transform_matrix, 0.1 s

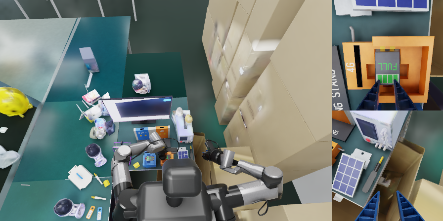R 362 -278 173, 52 25 -82, 43 -91 0, 26. L 384 29 69, 0 -18 -98, -100 2 0, 20. Camera -94 36 1450, 55 -3 -83, -5 -100 0
right matrix: 0.741 0.425 0.519 0.362 0.347 -0.905 0.245 -0.278 0.574 -0.001 -0.819 0.173; gripper: 0.026
left matrix: -0.018 -1.000 -0.004 0.384 -0.983 0.018 -0.183 0.029 0.183 0.000 -0.983 0.069; gripper: 0.020

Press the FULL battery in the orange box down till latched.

right matrix: 0.741 0.426 0.519 0.362 0.347 -0.905 0.246 -0.278 0.575 -0.002 -0.818 0.173
left matrix: -0.018 -1.000 -0.003 0.384 -0.983 0.018 -0.181 0.029 0.181 0.000 -0.983 0.066
